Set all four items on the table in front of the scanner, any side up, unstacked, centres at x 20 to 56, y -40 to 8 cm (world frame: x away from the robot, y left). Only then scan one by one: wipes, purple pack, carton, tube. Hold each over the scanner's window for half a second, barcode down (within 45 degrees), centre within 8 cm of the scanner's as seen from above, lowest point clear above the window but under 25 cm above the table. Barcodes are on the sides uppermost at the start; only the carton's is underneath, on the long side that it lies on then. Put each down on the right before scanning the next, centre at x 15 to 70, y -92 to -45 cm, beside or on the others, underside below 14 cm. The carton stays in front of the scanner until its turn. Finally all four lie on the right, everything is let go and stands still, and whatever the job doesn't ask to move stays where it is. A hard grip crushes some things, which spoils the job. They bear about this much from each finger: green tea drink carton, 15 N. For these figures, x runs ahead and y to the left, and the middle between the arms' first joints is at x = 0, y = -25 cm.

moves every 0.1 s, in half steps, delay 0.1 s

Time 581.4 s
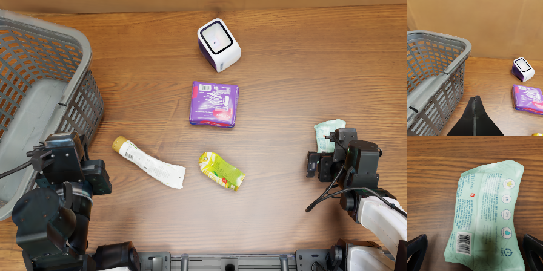C571 R575722313498578563600500503100 L441642299491532594600501509000

R485434516500498511500 L547586558470526485500
R474436530499496518495 L551588557471526484500
R463442539496496524495 L554586554473526482500
R454450542494494530492 L555584549473526482500
R450464541490494531492 L554584548473526482500
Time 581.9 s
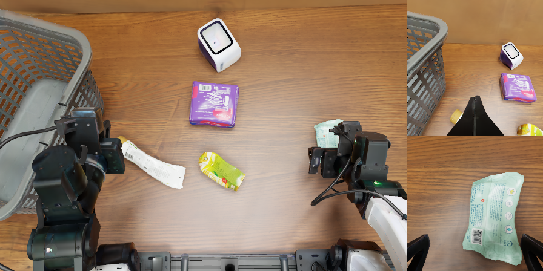C571 R572713314491580559600509504095 L447654311506545589600495496000

R444470538487492534492 L555586547471526484500
R439474538485490536492 L558586544471528484500
R436474539485490536492 L559584542473528482500
R435476540485490536494 L559584539473528482500
R435478537484490537500 L560586535473528482500
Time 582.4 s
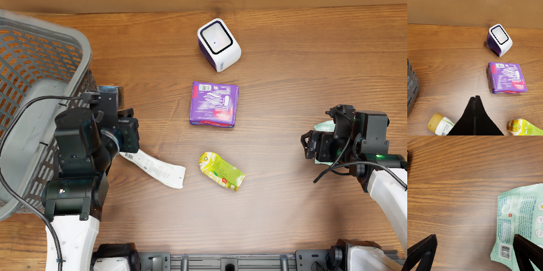C571 R562709321471582549595530505079 L456670324524559577597484482000

R435480537484490537500 L560580535474528484500
R433482536484490537500 L560576535474528484500
R433482536484490537500 L562570536477528484500
R433482536484490537500 L562556542483528484500
R433482536481490537500 L562550545484528482500
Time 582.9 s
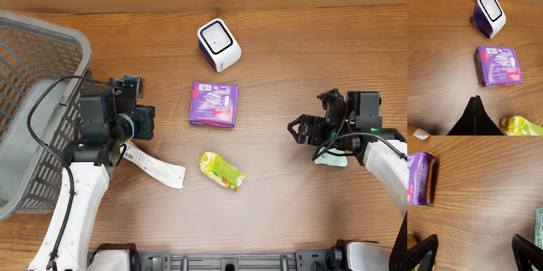C571 R554708327454579540587548505079 L464686332538568562593472475000

R433484533481490537500 L561552544483528484500
R433484533481490537500 L559554542483530484500
R432484532481490537500 L558554544484530482500
R432484532481488537500 L556554542485530483500
R429484535481488540500 L552552538487530482500
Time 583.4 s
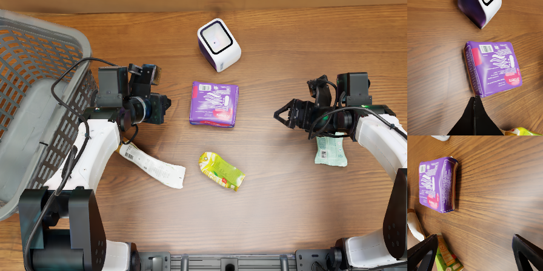C571 R544706333437572530575566501079 L471698342552572546585459468000

R430484533480488542500 L543544533488528481500
R434484529481490537500 L536536523490526482500
R441484524483490533500 L529528513492522485500
R448486520484490529500 L523520508495518487500
R455488518487492526500 L518514504495514490500
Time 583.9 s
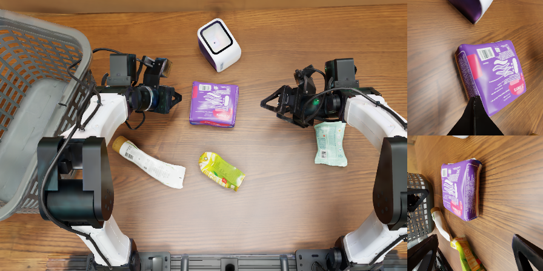C571 R534705339421559519559580496078 L477707349563570533577449460000

R461490512488492522500 L514512502495512490500
R464492512491494519500 L510512501495510490500
R468492514493494516500 L507514501496508493500
R469494515492494514500 L506512500496506493500
R469494515492494514500 L506508497497506494500
